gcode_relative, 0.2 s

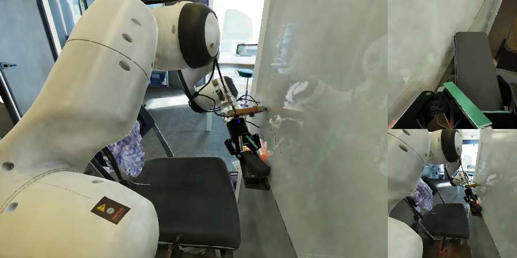R 475 -302 168, -70 -38 -61, -47 88 -1, 51. Camera -119 -180 583, 88 13 -45, 15 -99 1

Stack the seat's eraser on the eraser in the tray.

G91 G1 X0.2 Y-0.1 Z-1.2 A0.2 B0.2 C0.0 S12.2
